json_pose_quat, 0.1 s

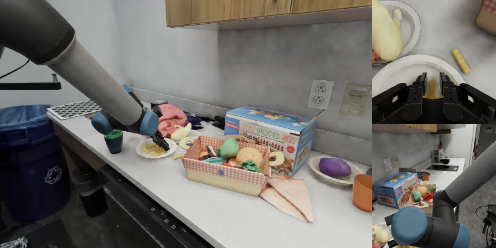R 610 267 34, 46 -28 -84, -52 -86 0, 22. Camera 167 -342 431, 63 68 -37, 73 -69 -2
{"arm": {"position": [0.610, 0.267, 0.034], "rotation": [0.078, 0.925, -0.258, 0.270], "gripper": 0.022}}

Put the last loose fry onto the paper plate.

{"arm": {"position": [0.618, 0.239, 0.084], "rotation": [0.069, 0.935, -0.251, 0.242]}}
